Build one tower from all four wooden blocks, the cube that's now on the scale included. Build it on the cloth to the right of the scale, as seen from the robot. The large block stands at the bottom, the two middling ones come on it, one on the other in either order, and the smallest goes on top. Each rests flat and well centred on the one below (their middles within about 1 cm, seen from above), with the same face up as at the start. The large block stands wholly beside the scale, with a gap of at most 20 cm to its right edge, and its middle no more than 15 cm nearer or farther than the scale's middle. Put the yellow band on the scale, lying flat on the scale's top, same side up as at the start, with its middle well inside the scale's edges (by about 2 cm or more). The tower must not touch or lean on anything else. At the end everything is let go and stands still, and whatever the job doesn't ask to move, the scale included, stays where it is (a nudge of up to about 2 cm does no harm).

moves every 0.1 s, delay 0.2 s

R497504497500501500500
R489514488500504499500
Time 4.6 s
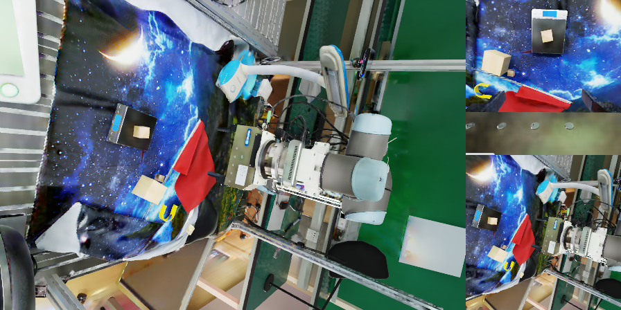C645 R620606199494600498459496409108

R478529475500509498500
R470542463500513497500
R468552453500515497500
R469556446500516497500
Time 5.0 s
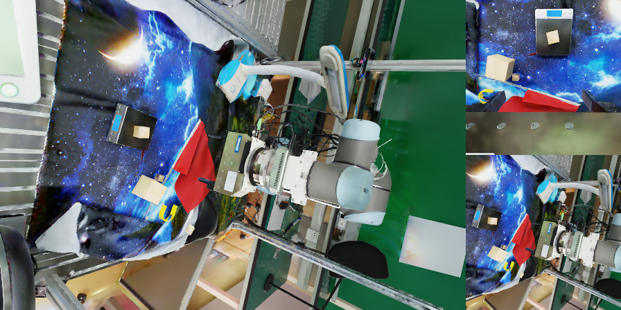C645 R615612193496600498453496412108

R473556444500516497500
R478551448501514498500
R485542457501511498500
R491528471501507499500
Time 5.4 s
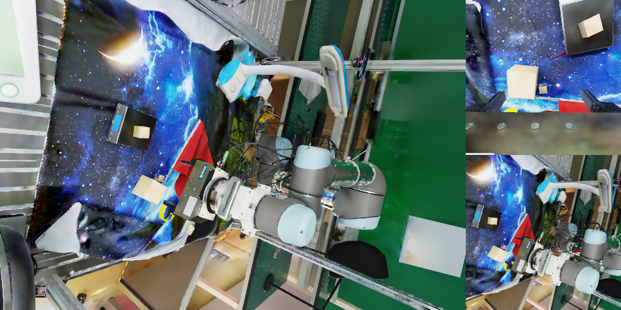C645 R603632174499600498436498423108

R497513487500504499500
R499503497
hold
hold
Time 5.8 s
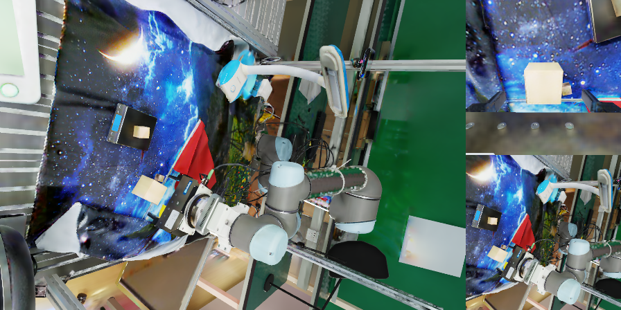C645 R600642164500600499430500429108

hold
hold
R500506500500500500480
R500512500500499500480
R500517500500499500490
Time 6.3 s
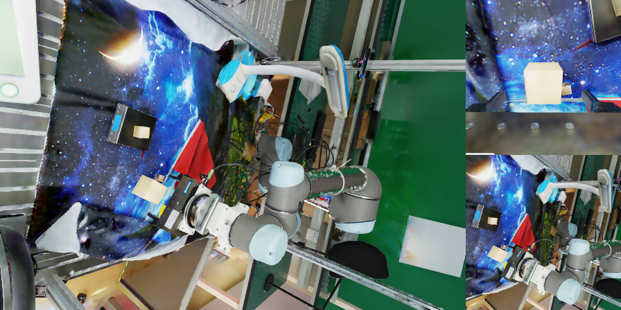C645 R600642164500600499430500429103

R500517500
R501517500
R501517500
R501517500
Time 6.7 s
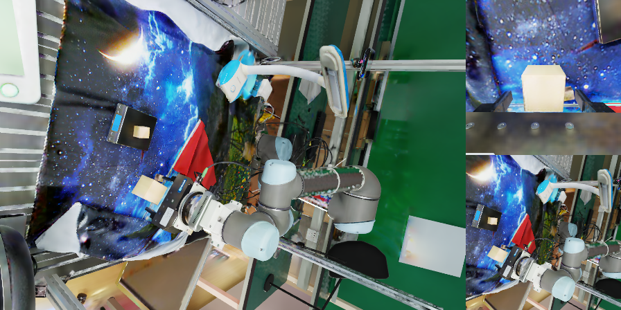C645 R600646164500600499430500429089

R500513500
R500508500
R500505500
R501503500500500500474
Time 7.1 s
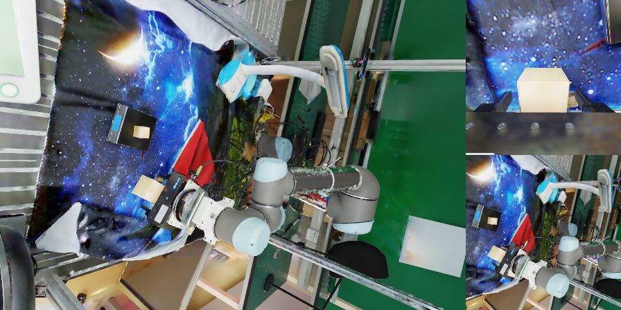C645 R600652164500600499430500429089

R501502500500500500474
R500501500500500500487
hold
hold
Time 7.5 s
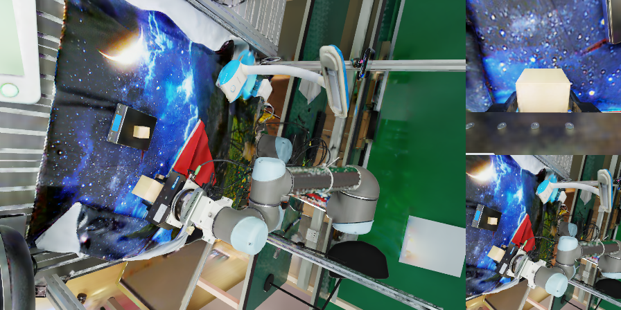C645 R600653164500600499430500429064

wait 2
R500499500500500500460
R500498500500500500460
R500493500500500500460
R500488500500500500460
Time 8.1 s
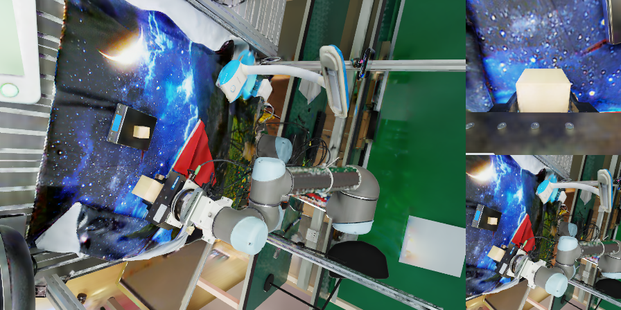C645 R600653164500600499430500429060

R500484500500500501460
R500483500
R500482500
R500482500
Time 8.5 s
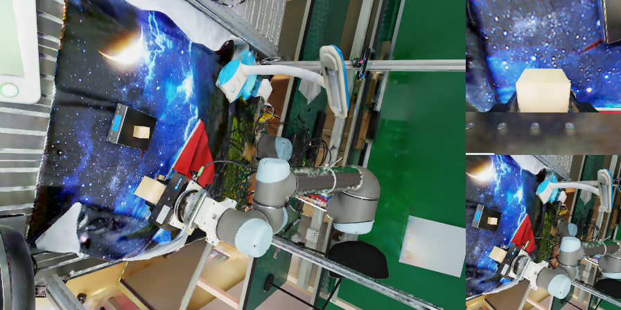C645 R600650164500600499430500429060

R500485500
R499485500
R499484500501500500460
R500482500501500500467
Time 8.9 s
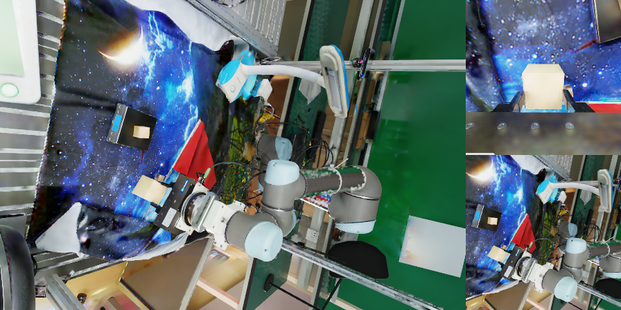C645 R600644164500600499430499429043

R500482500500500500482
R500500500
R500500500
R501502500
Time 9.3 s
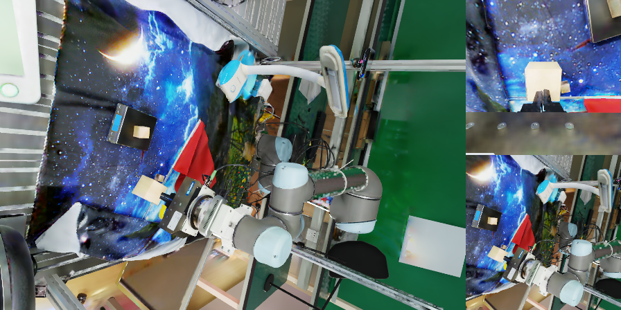C645 R600639164500600500430500429000

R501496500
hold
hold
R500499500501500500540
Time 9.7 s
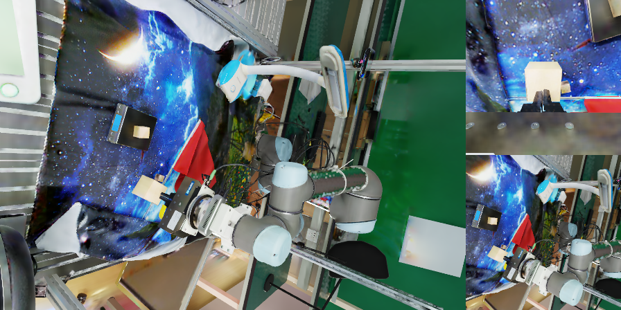C645 R600640164500600499430500429000

R500499500501500500540
R500499500500500500540
R500499500500500500540
R500499500500500500540
R500499500500500500526
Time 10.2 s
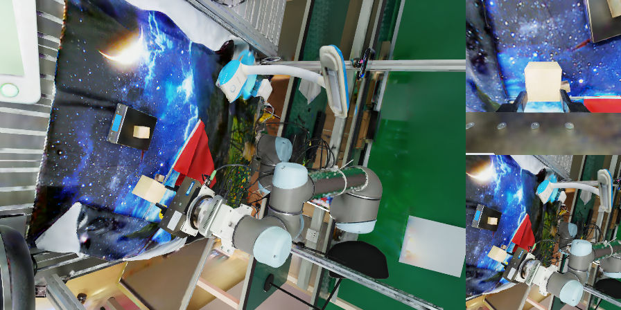C645 R600639164500600500430500429053

R500500500500500500510
hold
hold
hold
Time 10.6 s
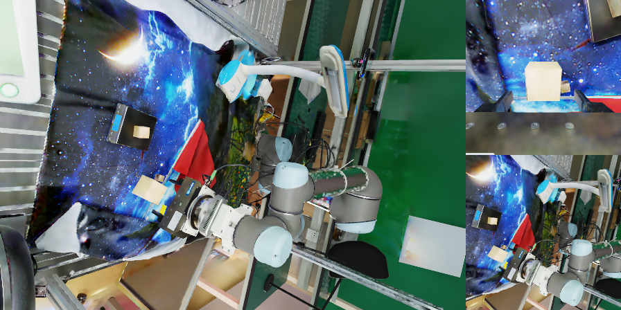C645 R600639164500600500430500429087

hold
R500506500
R500512500
R500516499
R500517499
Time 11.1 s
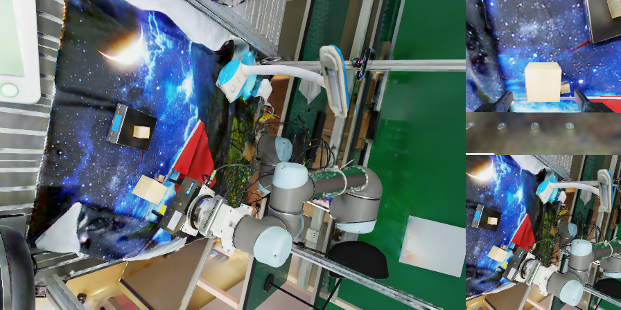C645 R600640164500600500430500429087

R501517500
R501518500
R501518500
R500519500
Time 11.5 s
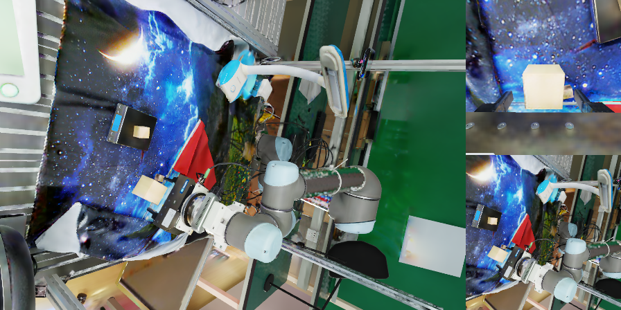C645 R600645164500600500430500429087

R501517500
R501512500
R501508500
R500505500500500500476
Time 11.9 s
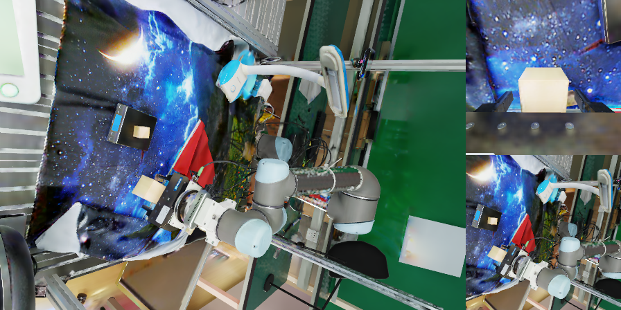C645 R600651164500600500430500429087

R500503500500500500476
R500502500500500500487
hold
hold
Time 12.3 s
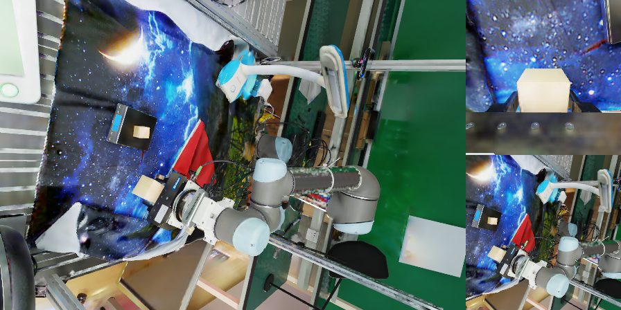C645 R600653164500600500430500429064

hold
hold
R501500500500500499460
R501498500500500500460
R501494500500500500460
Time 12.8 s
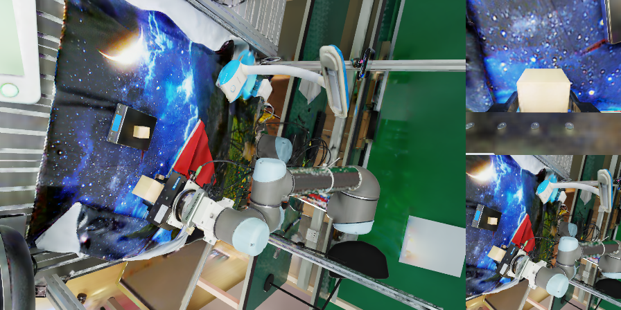C645 R600653164500600500430500429063

R500489500500500500460
R499484500500500500460
R498481501
R499481501
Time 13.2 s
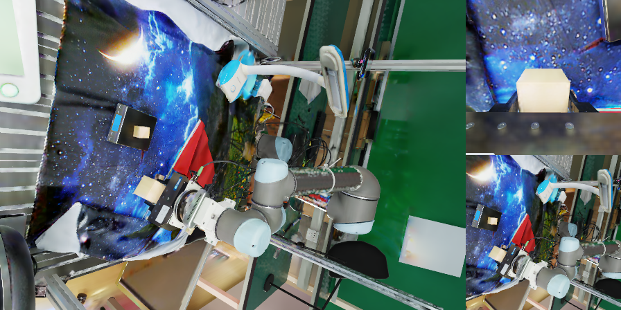C645 R601651164501600500430500429060

R499481500
R499486500
R499485500
R499484500
